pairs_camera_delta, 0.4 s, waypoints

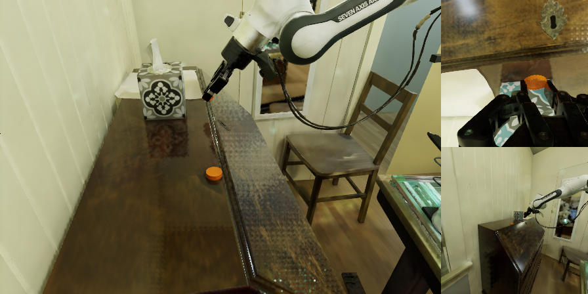R -36 -150 793, -58 65 49, -7 56 -83, 31. Camera 744, 0 -84 -54

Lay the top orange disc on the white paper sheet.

position x=-50 y=-82 z=+145 rotation rx=-1.4 ry=+8.1 rz=+5.7 grip=-30
